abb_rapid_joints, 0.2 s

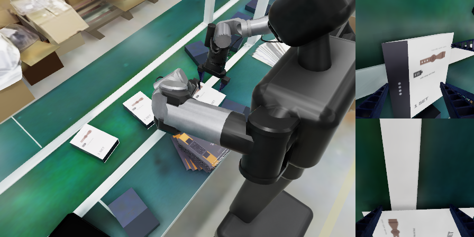R joints -56 -53 58 -79 -79 70 31, 396 -211 14, -2 11 -99, -100 -6 1, 103. L joints -85 28 -99 -63 -51 -32 -123, 406 -88 37, 4 -57 -82, 5 -82 58, 80. Camera -26 560 977, 36 -44 -82, -77 -64 0
T_ROB_R: MoveAbsJ [-56.3,-52.5,58.2,-78.9,-78.6,69.7,31.1], vmax, fine, tool0;
T_ROB_R: g_MoveTo 103.4;
T_ROB_L: MoveAbsJ [-84.8,27.8,-99.5,-63.5,-50.9,-31.6,-122.7], vmax, fine, tool0;
T_ROB_L: g_MoveTo 79.9;

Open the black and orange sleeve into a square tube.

T_ROB_R: MoveAbsJ [-56.9,-53.2,57.8,-81.2,-78.8,70.5,32.8], vmax, fine, tool0;
T_ROB_L: MoveAbsJ [-84.5,27.6,-99.5,-63.2,-51.0,-31.7,-122.6], vmax, fine, tool0;
T_ROB_L: g_MoveTo 80.4;
